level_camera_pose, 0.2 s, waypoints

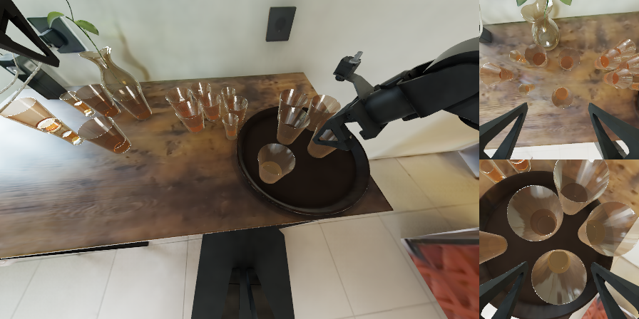R 217 241 225, -26 91 33, 77 -1 64, 99. L -365 105 255, -1 92 39, 100 0 2, 99. Base. Camera 327, 0 86 50, 100 0 0
R554560306474591533577499564099 L409526314499592539600500502099 B500500500

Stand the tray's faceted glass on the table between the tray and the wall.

R554562306474591533577499564099 L409526314498592539600501501099 B499500500
